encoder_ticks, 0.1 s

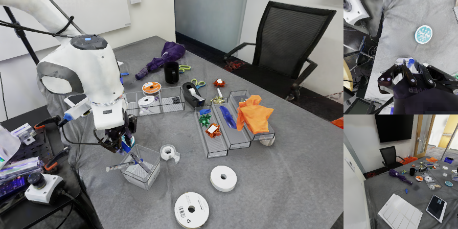R joints -24 12 -15 -142 7 154 22, 363 -304 118, 0 0 -100, 93 37 0, 36. Camera 282 -728 611, 39 63 -67, 82 -58 -6
1778,2186,1875,427,2127,3801,2295,36

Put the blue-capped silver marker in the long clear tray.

1776,2177,1877,417,2132,3805,2281,36
